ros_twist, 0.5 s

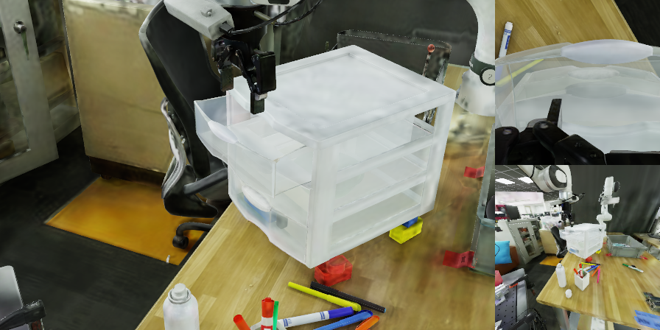R 578 151 329, -2 1 -100, -9 100 1, 83. Camera 188 -630 760, 39 75 -53, 89 -46 0

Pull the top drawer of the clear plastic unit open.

twist: {linear: {x: -0.015, y: 0.000, z: -0.091}, angular: {x: 0.00, y: 0.00, z: 0.01}}
gripper: {position: 0.083}
